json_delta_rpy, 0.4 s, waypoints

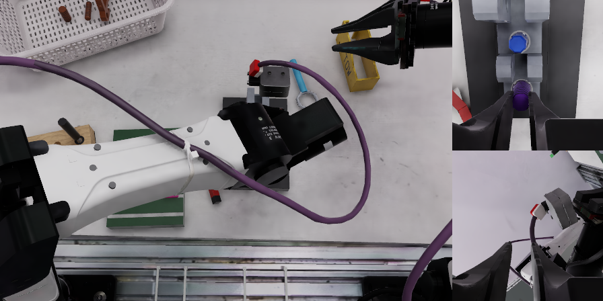R 330 -134 250, 21 90 -38, -67 -15 -73, 18. L 229 -29 71, 56 -1 -83, -3 -100 -1, 15. Camera -3 17 690, 36 1 -93, 1 -100 -1

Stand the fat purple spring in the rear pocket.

{"right": {"position": {"x": -0.1, "y": 0.0, "z": 0.1}}, "left": {"position": {"x": -0.2, "y": -0.4, "z": -6.0}, "grip": 0.09}}
